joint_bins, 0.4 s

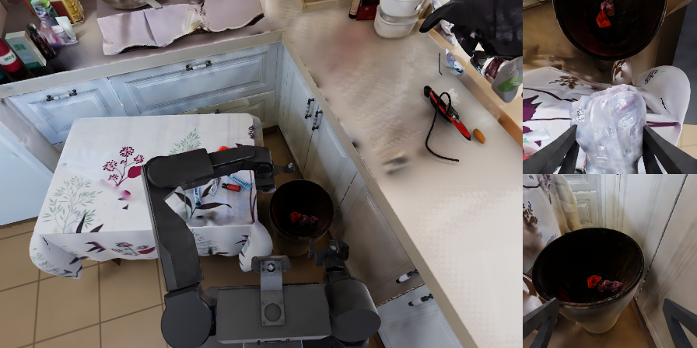R joints 31 6 -5 -134 -8 1 33, 286 -231 -77, 94 2 -34, 3 -100 1, 99. L joints 110 -13 -113 85 103 -21 -68, 454 -5 84, 5 -7 -100, -100 -7 -4, 54. Camera -103 35 1054, 52 -2 -85, -3 -100 1

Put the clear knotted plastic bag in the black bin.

128 128 128 128 128 128 128 253 101 176 138 93 139 206 132 34
